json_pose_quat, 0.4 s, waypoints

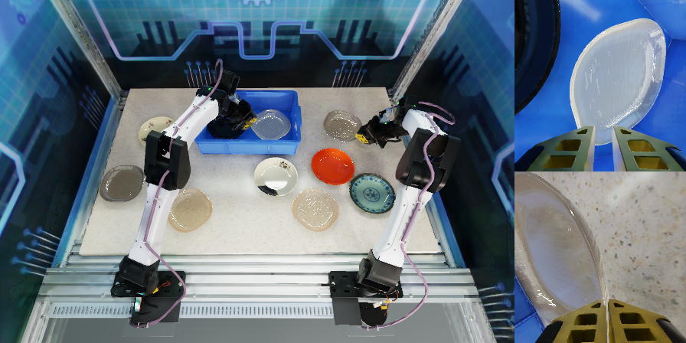R 513 -375 25, 37 53 -76, -43 -64 -64, 3. L 534 20 77, 27 -55 -79, 37 -70 61, 14. Camera -113 0 846, 50 0 -87, 0 -100 0
{"right": {"position": [0.513, -0.375, 0.025], "rotation": [0.326, -0.898, 0.276, -0.107], "gripper": 0.003}, "left": {"position": [0.534, 0.020, 0.077], "rotation": [0.313, 0.921, 0.222, 0.071], "gripper": 0.014}}

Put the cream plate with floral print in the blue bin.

{"right": {"position": [0.504, -0.371, 0.057], "rotation": [0.337, -0.892, 0.287, -0.092], "gripper": 0.000}, "left": {"position": [0.521, 0.118, 0.194], "rotation": [0.382, 0.832, 0.357, 0.185], "gripper": 0.015}}
